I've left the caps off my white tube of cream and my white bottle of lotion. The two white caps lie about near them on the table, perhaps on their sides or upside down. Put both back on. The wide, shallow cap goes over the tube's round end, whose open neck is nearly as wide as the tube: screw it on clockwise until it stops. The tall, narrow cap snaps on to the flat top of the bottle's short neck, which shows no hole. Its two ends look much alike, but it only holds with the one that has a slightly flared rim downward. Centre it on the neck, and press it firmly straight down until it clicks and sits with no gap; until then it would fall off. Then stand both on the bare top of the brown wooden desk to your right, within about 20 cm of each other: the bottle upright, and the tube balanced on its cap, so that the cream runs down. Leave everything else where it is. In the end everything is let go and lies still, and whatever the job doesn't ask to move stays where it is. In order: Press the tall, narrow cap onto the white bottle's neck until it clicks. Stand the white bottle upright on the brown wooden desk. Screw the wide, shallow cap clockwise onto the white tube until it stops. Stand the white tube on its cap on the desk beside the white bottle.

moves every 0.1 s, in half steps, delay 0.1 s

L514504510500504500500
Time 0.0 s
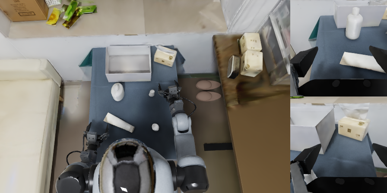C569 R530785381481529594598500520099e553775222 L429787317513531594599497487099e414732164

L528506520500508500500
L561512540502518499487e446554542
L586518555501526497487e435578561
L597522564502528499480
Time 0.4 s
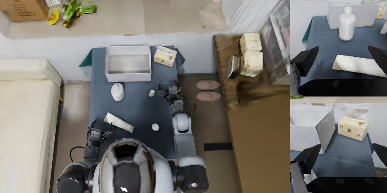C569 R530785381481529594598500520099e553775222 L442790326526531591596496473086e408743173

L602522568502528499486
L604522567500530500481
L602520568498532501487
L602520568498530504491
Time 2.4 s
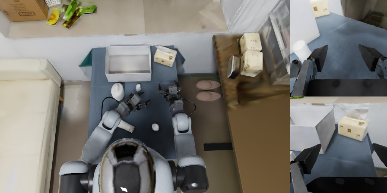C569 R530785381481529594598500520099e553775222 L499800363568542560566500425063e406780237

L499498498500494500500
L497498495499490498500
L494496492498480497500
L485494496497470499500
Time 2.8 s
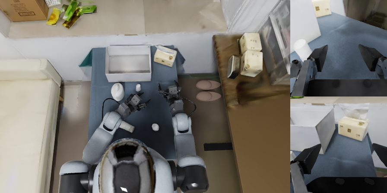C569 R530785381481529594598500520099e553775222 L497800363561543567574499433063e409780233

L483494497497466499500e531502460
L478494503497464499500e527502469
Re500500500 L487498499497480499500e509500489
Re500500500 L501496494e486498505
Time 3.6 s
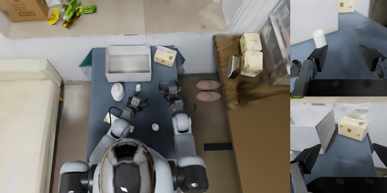C569 R530785381481529594598500520099e553775222 L491800364542545579589497454063e414781229

L484498508498482501500
Re500500500 L485496510500482500500e509502506
Re500500500 Le484498516
Re500500500 L496502501e470496520
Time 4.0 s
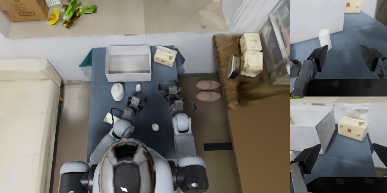C569 R530785381481529594598500520099e553775222 L489800365536545582592497461063e413781231

L479502515499482503500
Re500500500 L479502515498482504500e511504512
Re500500500 L497502502e486498519
L474502515499482503500
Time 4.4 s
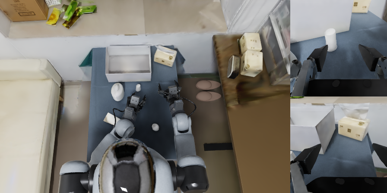C569 R530785381481529594598500520099e553775222 L487800367528547584595498469063e413781234

L469502519499476503500
L479506512498480501500e514504517
L483508507497488502500e494500519
L498500504
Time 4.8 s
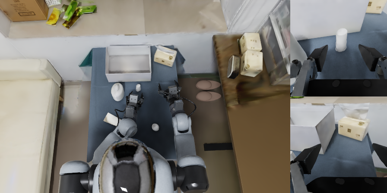C569 R530785381481529594598500520099e553775222 L481800369516547587598499482063e415782236

hold
hold
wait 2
L499504506
L501506512
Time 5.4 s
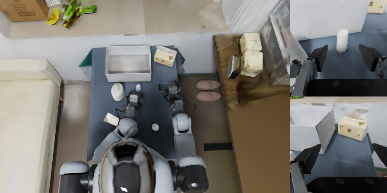C569 R530785381481529594598500520099e553775222 L482801370516548586598500483063e414782239

L502512525502502499500e475496541
L505516535e471494556
L499522542
L507522539
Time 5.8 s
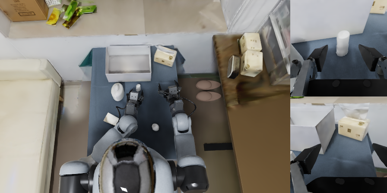C569 R530785381481529594598500520099e553775222 L482803376517547587598499482063e411781246

L505518528e488494542
L501512519e477490540
L498504511501500502460
L499502503501500502460
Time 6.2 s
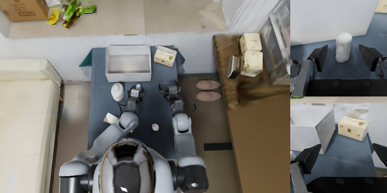C569 R530785381481529594598500520099e553775222 L483806380516547587598499482052e410780252

L500500500500500500460
L498500501500500500468
L498500501500500500472
L498498501500500500472
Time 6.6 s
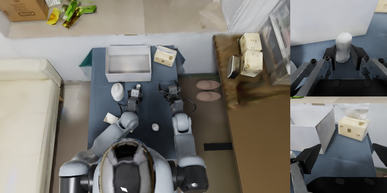C569 R530785381481529594598500520099e553775222 L483806380516547587598499482029e409780252

L498498501500500500472
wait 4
L500486500
L500474500
Re541492503 L507440500506514501490
Re552490506 L518416498510530500490e418466544
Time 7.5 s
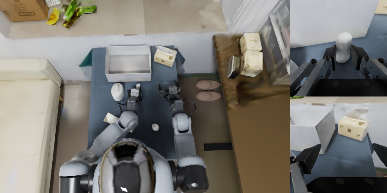C569 R530784381482529594598501519099e554775222 L484801380520547586597500477029e404777255

L512410497513546501490e374440557
L509414496515558504490
Re538490506 L487430495511556505490
Re548488506 L476440492507552503490
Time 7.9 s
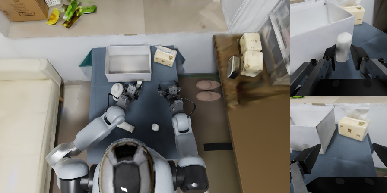C569 R530785381481529594598500520099e560774223 L485784378554541573579504439029e380762263

R484502494499496498500 L459450497505546504490
R466504489500492500500 L451456499502542503490
R428506476500482500500 L440464497498540504490
R401512466500476500500e537488501 L433466497498538504490e446422513
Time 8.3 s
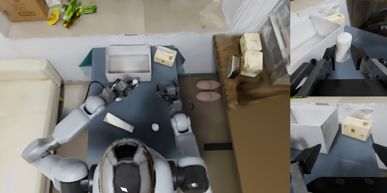C569 R520785378473529592596499528099e564773223 L477775376575542551554505416029e364746267

R383514456500472500500e537488504 L426468495497536502490
R382518452500472500500 L420474489495536503490
R380516449498470501500 L412482488493534505490
R381516450498470501500 L407488488492532506490
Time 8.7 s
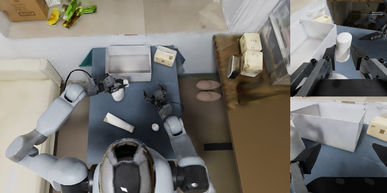C569 R496787369454528584588499548099e567772224 L462769371585545526528502404029e357734269

R384514451500472500500 L427496492493520505490
R383516449500472500500 L447500500495510503490
R387516451498474501500 L478506496496506501490
R392514455499476503500 L491504504
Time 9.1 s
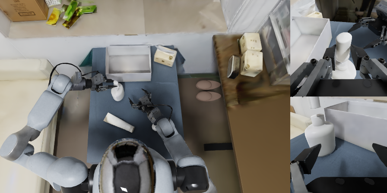C569 R475789361440528575578498562099e566773227 L454768370586547518520500402029e356731270

R421512466499482503500 L500504500
R451514478500488500500
R483510490
R497508495
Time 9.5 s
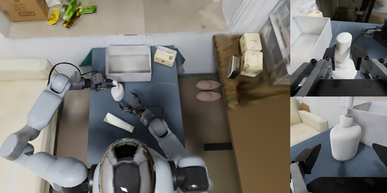C569 R462790356433527569572498570099e565775231 L454768370586547518520499402029e356730270

R506506498
R505506497
R505506497
R505506497
R503504498
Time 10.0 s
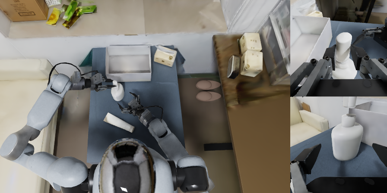C569 R463791356433527569572498570099e565774231 L454768370586547518520499402029e356730270

hold
hold
hold
hold
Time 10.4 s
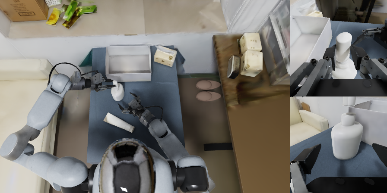C569 R463791356433527569572499569099e568774233 L454768370586547518520499402029e356730270

hold
Re521494517
Re545488534
Re553484546
Re554480550
Re558476557
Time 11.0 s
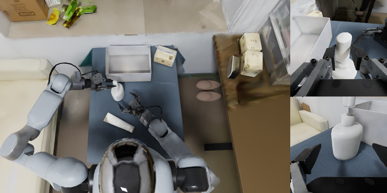C569 R462790356433527569572499570099e574772238 L454768370586547518520499402029e356730270

R503504501e562472562
R504506499e562468566
R506508501e560464570
R507508500e558460574
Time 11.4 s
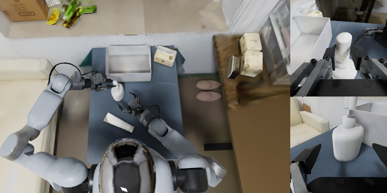C569 R462790356433526569571499570099e583767249 L454768370586547518520499402029e356730270

R508508502e556456575
R510510500e552454576
R510510500e547452577
R511510502e543448577
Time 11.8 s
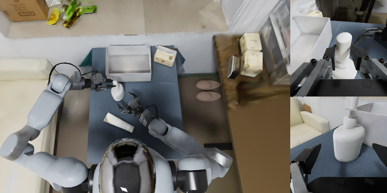C569 R461790356432526569571499570099e590762259 L454768370586547518520499402029e356730270

R511510502
R512508504
R511508502
R509504503
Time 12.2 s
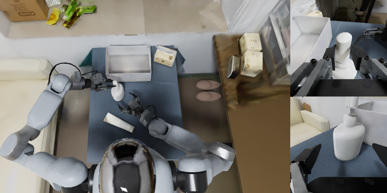C569 R462791356433527569571499570099e593758264 L454768370586547518520499402029e356730270

R504502502
hold
hold
hold
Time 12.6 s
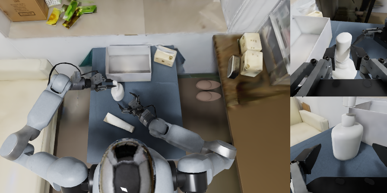C569 R463791356433527569572499570099e593757265 L454768370586547518520499402029e356730270

hold
hold
R495502506498508501500
R489506512498516501500
R472510519498528501500
